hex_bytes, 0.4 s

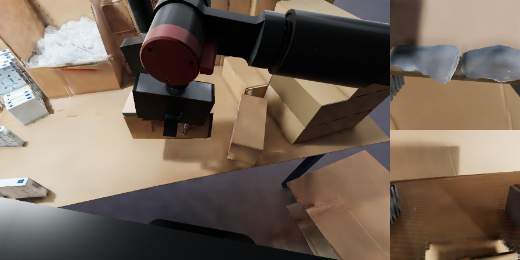R -59 362 287, -18 97 19, -98 -18 0, 70. L -66 355 403, 18 98 -8, -98 18 0, 69. Base. Head 10 52. Camera 539, 1 79 61, 100 -1 0

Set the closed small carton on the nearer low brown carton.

7FC7FE8028008008000187FC7FC80080080080000084570F813800800
